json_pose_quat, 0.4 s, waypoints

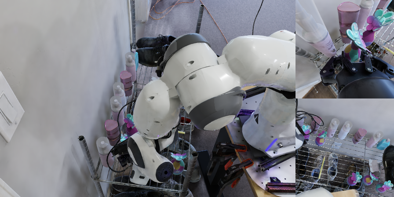R 494 -92 -178, 37 -62 -69, -86 -51 0, 62. Camera 448 477 856, -5 -64 -77, -100 8 -1
{"arm": {"position": [0.494, -0.092, -0.178], "rotation": [0.193, 0.799, -0.455, 0.342], "gripper": 0.062}}

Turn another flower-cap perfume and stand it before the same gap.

{"arm": {"position": [0.491, -0.092, -0.182], "rotation": [0.189, 0.805, -0.455, 0.332], "gripper": 0.087}}
